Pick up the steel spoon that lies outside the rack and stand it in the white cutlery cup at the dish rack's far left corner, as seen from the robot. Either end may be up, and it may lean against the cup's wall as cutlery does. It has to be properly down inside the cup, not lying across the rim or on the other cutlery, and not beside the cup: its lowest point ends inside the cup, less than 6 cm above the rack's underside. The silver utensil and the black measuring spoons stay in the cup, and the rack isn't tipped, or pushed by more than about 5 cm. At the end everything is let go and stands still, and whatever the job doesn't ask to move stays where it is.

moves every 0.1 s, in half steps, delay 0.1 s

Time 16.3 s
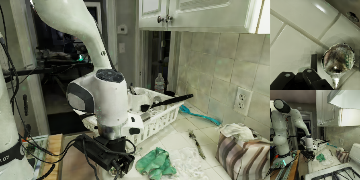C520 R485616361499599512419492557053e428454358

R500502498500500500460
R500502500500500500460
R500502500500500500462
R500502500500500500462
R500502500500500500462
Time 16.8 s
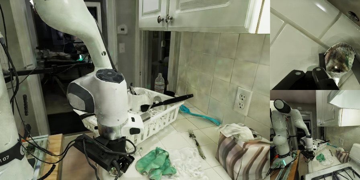C520 R485616361499599512418492557038e428454358

R498502500
R500490498
R502478496
R507452488
R509438483
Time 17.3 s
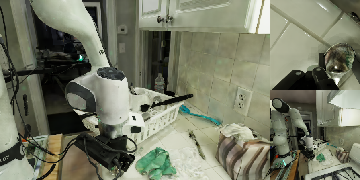C520 R486612360499599512418493557038e424453353

R512434477
R512440475
R507468488
R502490500
R498504504
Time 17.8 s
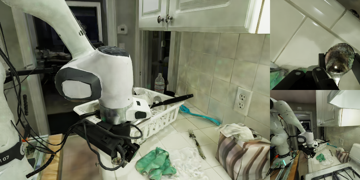C520 R488601356499599512418492557038e411451341

hold
hold
hold
R522476498494498496490
R544452495488498493490
R562426497483494491490
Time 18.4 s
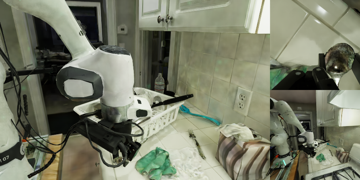C520 R493597356502600509418497557038e410450342

R564418501479492490490
R565414517475488488490
R560414527473484490490
R551414542473480490490
R544416550473478490490
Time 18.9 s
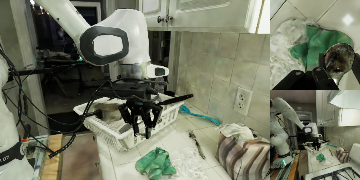C520 R510575362513599489411516543038e403450343

R533422565475476490490
R529426570475476492490
R520432576474474494490
R516434581474474494490
R509442587476472496490
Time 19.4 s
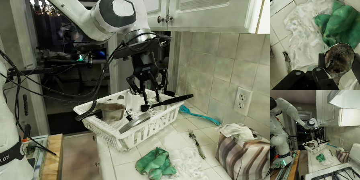C520 R516556382525593473406530514038e402450347

R507444587476472496490
R504454577480476496490
R501464564484480497490
R502470556486482499490
R501480534490490499490
